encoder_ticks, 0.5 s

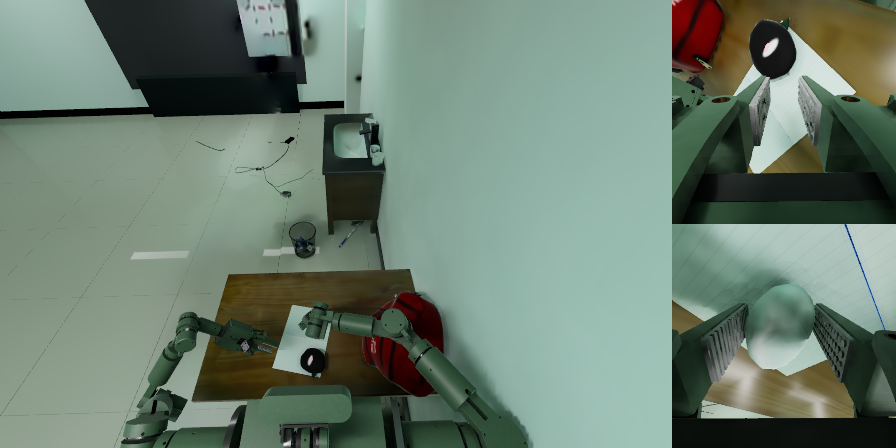R joints -7 123 -25 -39 -90 -56 37, 502 77 32, 27 22 -94, -64 77 0, 53. L joints -110 -65 115 -132 -68 99 88, 344 211 153, 0 -64 -77, -50 66 -56, 24. Camera -53 -62 1267, 69 0 -72, -2 -100 -2
1969,3445,1766,1608,1029,1415,2464,53,794,1313,3355,544,1275,3171,3051,24

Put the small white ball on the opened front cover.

1945,3436,1805,1611,977,1400,2459,48,794,1313,3355,544,1275,3171,3051,26
